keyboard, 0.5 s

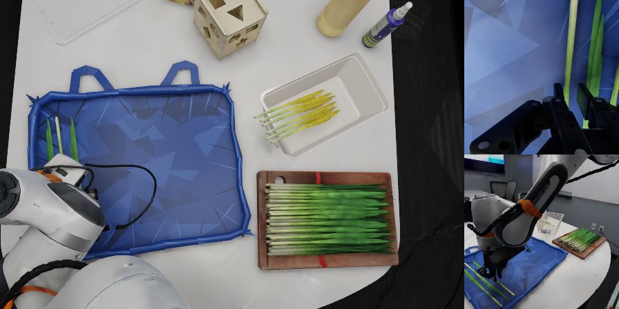R -257 818 17, 1 100 -1, -98 0 -22, 21. Camera 853, 15 97 17, 99 -15 0

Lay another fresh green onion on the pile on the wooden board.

> a1 f12 x1
